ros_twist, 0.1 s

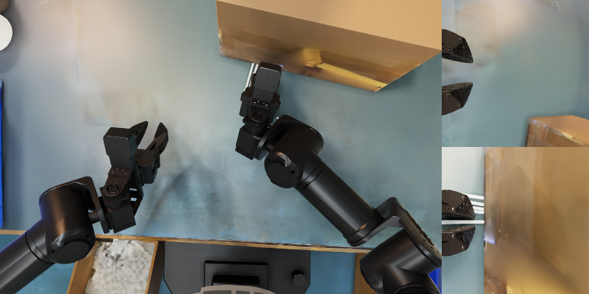R 529 -71 11, 68 -17 -72, -24 -97 0, 12. L 388 203 79, 69 -5 -72, -8 -100 0, 29. Camera 298 -3 871, 5 5 -100, 2 -100 -5

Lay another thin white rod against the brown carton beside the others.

right_twist: {linear: {x: -0.015, y: 0.005, z: 0.032}, angular: {x: 0.02, y: 0.04, z: 0.01}}
right_gripper: {position: 0.019}
left_twist: {linear: {x: 0.000, y: 0.000, z: 0.000}, angular: {x: 0.00, y: 0.00, z: 0.00}}
left_gripper: {position: 0.030}
